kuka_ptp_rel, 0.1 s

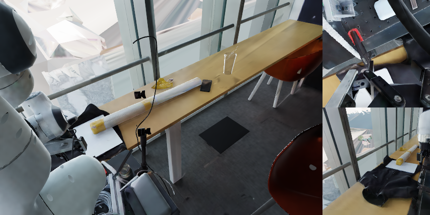R joints 12 -1 -20 -160 -10 156 25, 360 -52 161, -8 -5 -100, 39 92 -8, 72. Camera -299 -121 863, 65 -39 -66, -57 -82 -7

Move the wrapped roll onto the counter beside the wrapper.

PTP_REL {A1 0.36, A2 1.56, A3 -0.54, A4 1.96, A5 -1.14, A6 0.21, A7 4.59}
GRIP(71.8)
